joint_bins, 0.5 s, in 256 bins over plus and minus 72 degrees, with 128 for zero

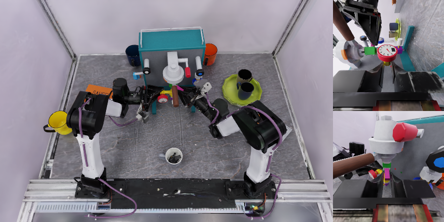R joints 29 109 36 86 -19 2, 380 -21 175, 64 73 23, 75 -66 2, 19. L joints -12 118 52 52 76 105, 402 59 128, 2 -100 -5, 1 5 -100, 20. Camera -162 11 952, 49 3 -87, 1 -100 -2

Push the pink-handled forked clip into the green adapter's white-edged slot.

128 126 127 127 128 128 0 128 128 128 128 128 128 0
